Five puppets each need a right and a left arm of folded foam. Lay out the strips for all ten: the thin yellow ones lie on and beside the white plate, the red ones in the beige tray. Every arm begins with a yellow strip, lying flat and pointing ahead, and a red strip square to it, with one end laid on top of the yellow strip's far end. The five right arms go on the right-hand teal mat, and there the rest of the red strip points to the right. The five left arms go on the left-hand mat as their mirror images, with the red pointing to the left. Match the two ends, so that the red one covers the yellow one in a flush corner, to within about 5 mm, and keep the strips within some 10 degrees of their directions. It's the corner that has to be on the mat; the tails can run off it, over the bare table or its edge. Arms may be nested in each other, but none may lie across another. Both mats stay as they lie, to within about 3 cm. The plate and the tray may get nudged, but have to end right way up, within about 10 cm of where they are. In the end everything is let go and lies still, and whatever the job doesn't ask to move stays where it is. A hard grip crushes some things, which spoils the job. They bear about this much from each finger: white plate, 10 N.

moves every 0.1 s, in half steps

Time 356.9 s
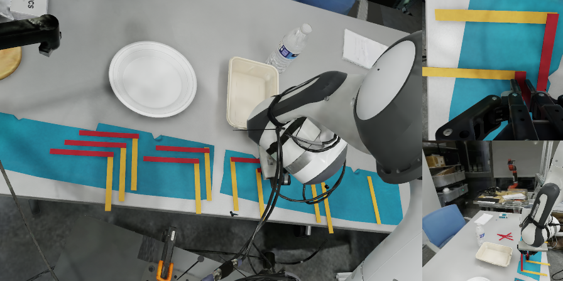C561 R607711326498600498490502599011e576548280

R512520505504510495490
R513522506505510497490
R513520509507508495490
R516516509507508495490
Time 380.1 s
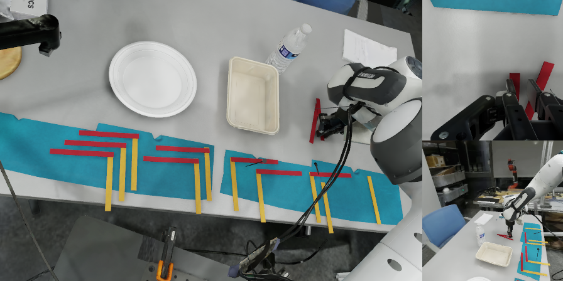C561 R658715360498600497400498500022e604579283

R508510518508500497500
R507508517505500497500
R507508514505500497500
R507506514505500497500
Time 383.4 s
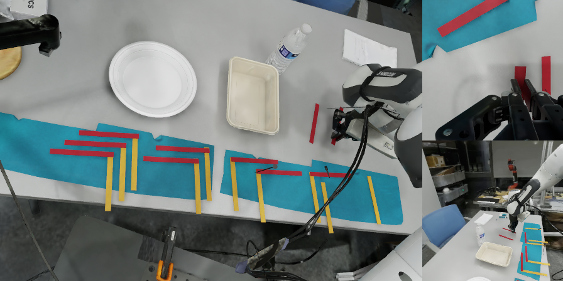C561 R662705355500600500408500539011e604569279

R479470433500556500490
R479472433500556500490
R479470433500556500490
R480470435500556500490
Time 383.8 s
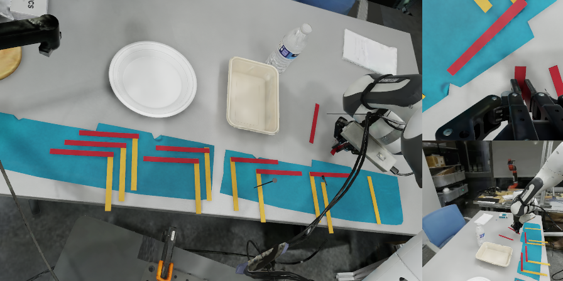C561 R661705346500600500425500566011e602564278

R480468435500556500490
R482470436500556500490
R482470436500556500490
R482472436500556500490
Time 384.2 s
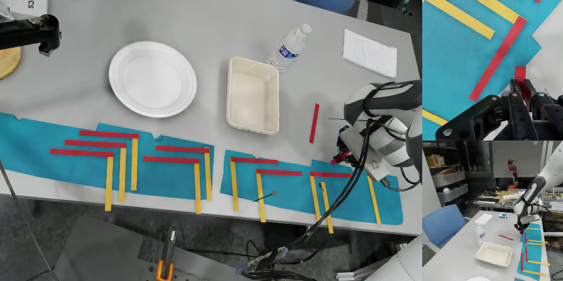C561 R662705337500600500445500584011e600561277

R480474438500556500490
R482480439502556501490
R482484442502558501490
R482494445502558501490
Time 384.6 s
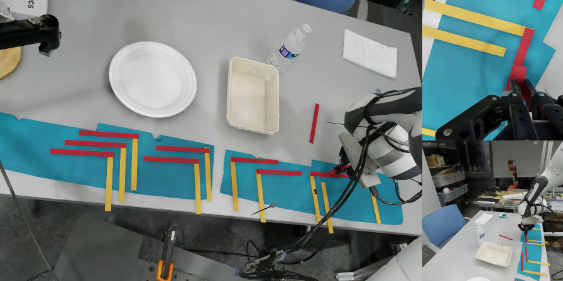C561 R661706330500600499467500595011e599558276

R482502447500556500490
R483508461500542500490
R485512474501528498490
R488514484501516498490
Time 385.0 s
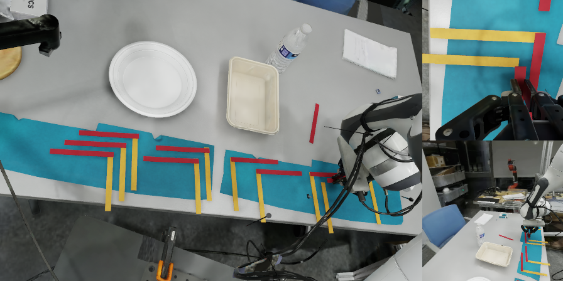C561 R660710324499600499490501599011e599559276

R491514489501512498490
R492512493501508498490
R493506496501506498490
R493504499
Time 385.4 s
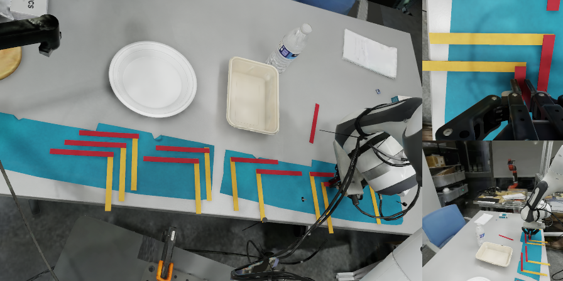C561 R660713322500600499492501600011e599560277

R493504502
R493506505
R493504505
R495500506
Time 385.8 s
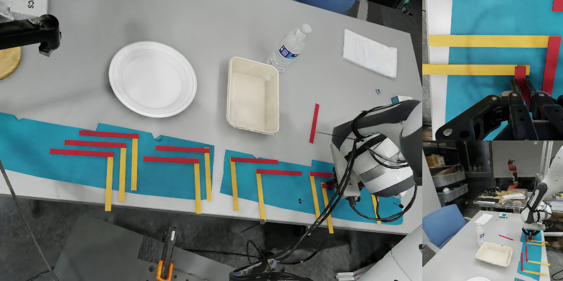C561 R660715321500600499492501600011e600562278

R495496509
R495494509
R495494509
R496494507
